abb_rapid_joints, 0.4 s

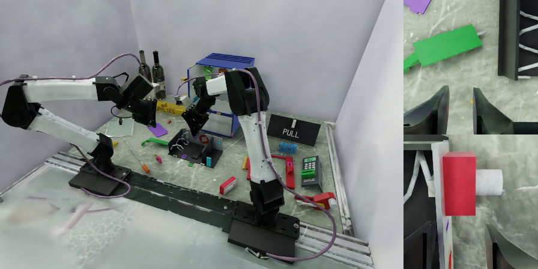R joints 44 122 95 -38 -19 -38, 321 55 66, 6 52 -85, 100 -8 2, 36. L joints -48 47 39 -44 -30 -35, 191 191 152, 73 -7 -68, -6 -100 4, 17. Camera -447 -266 627, 77 29 -58, 35 -94 0
T_ROB_R: MoveAbsJ [44.1,122.2,95.0,-38.0,-19.5,-37.8], vmax, fine, tool0;
T_ROB_R: g_MoveTo 36.1;
T_ROB_L: MoveAbsJ [-48.2,47.1,39.5,-43.9,-29.9,-35.1], vmax, fine, tool0;
T_ROB_L: g_MoveTo 17.0;

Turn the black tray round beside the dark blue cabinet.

T_ROB_R: MoveAbsJ [45.0,122.1,93.3,-37.9,-18.8,-37.0], vmax, fine, tool0;
T_ROB_R: g_MoveTo 36.5;
T_ROB_L: MoveAbsJ [-48.2,47.1,39.5,-43.8,-30.0,-35.1], vmax, fine, tool0;
T_ROB_L: g_MoveTo 17.3;
